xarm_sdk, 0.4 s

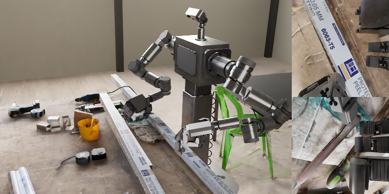R 372 -136 17, 16 -26 -95, -97 12 -19, 9, tips -60 -78 126, -62 -99 123, -33 -99 104, -6 -90 63. L 262 440 92, -14 -4 -99, 99 4 -14, 62, tips -58 76 134, -68 144 127, -48 173 130, -11 105 32. Camera 943 1678 861, -32 -88 -34, -94 34 0
right.set_servo_cartesian([372.3, -135.8, 16.8, -168.4, -13.6, -100.0])
right.set_gripper_position(65)
right.move_thumb(-59.7, -78.3, 126.1)
right.move_index(-61.7, -99.1, 123.4)
right.move_middle(-32.6, -99.2, 104.3)
right.move_ring(-5.7, -89.8, 63.0)
left.set_servo_cartesian([262.5, 440.3, 92.1, -172.0, 2.2, 92.9])
left.set_gripper_position(411)
left.move_thumb(-58.4, 76.1, 133.5)
left.move_index(-68.3, 143.9, 127.3)
left.move_middle(-47.6, 172.8, 130.0)
left.move_ring(-11.1, 104.9, 32.3)

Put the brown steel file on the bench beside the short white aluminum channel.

right.set_servo_cartesian([372.4, -132.6, 20.8, -168.1, -12.5, -99.7])
right.set_gripper_position(44)
right.move_thumb(-59.7, -77.9, 126.3)
right.move_index(-61.9, -99.6, 123.8)
right.move_middle(-32.4, -98.6, 103.5)
right.move_ring(-5.7, -89.8, 62.9)
left.set_servo_cartesian([263.1, 439.3, 86.6, -172.0, 2.2, 92.7])
left.set_gripper_position(455)
left.move_thumb(-58.5, 75.4, 134.0)
left.move_index(-68.9, 145.1, 127.6)
left.move_middle(-48.3, 174.1, 130.0)
